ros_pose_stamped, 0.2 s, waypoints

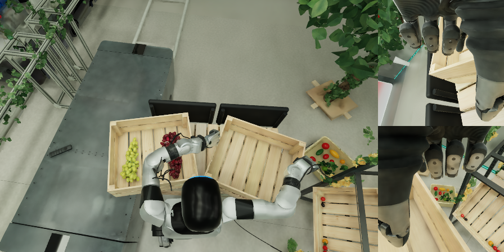R 204 -503 470, 3 9 -100, -53 85 6, 79, tips -2 -47 139, -1 -150 137, 14 -82 88, 27 -83 81, 44 -87 80. L 365 -90 469, 57 17 -81, 12 -99 -12, 78, tips 0 49 140, -3 150 136, 12 85 87, 24 86 79, 40 92 76. Camera -87 26 1422, 48 -2 -88, -2 -100 1
right_pose: {position: {x: 0.2044, y: -0.5028, z: 0.4700}, orientation: {x: -0.275, y: 0.960, z: 0.041, w: 0.028}}
right_gripper: {position: 0.0786}
right_thumb: {thumb_x: -0.0022, thumb_y: -0.0468, thumb_z: 0.1387}
right_index: {index_x: -0.0013, index_y: -0.1502, index_z: 0.1368}
right_middle: {middle_x: 0.0144, middle_y: -0.0820, middle_z: 0.0876}
right_ring: {ring_x: 0.0272, ring_y: -0.0833, ring_z: 0.0815}
right_little: {little_x: 0.0443, little_y: -0.0875, little_z: 0.0796}
left_pose: {position: {x: 0.3651, y: -0.0897, z: 0.4692}, orientation: {x: -0.950, y: -0.037, z: -0.302, w: 0.077}}
left_gripper: {position: 0.0784}
left_thumb: {thumb_x: 0.0003, thumb_y: 0.0494, thumb_z: 0.1397}
left_index: {index_x: -0.0028, index_y: 0.1497, index_z: 0.1365}
left_middle: {middle_x: 0.0119, middle_y: 0.0846, middle_z: 0.0867}
left_ring: {ring_x: 0.0244, ring_y: 0.0862, ring_z: 0.0793}
left_little: {little_x: 0.0403, little_y: 0.0916, little_z: 0.0764}

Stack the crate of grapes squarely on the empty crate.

right_pose: {position: {x: 0.2360, y: -0.4632, z: 0.4973}, orientation: {x: -0.324, y: 0.945, z: 0.034, w: 0.038}}
right_gripper: {position: 0.0820}
right_thumb: {thumb_x: -0.0021, thumb_y: -0.0471, thumb_z: 0.1388}
right_index: {index_x: -0.0011, index_y: -0.1499, index_z: 0.1370}
left_pose: {position: {x: 0.3591, y: -0.0551, z: 0.4979}, orientation: {x: -0.953, y: -0.052, z: -0.292, w: 0.065}}
left_gripper: {position: 0.0819}
left_thumb: {thumb_x: 0.0005, thumb_y: 0.0500, thumb_z: 0.1398}
left_index: {index_x: -0.0025, index_y: 0.1491, index_z: 0.1367}
left_ring: {ring_x: 0.0244, ring_y: 0.0862, ring_z: 0.0792}
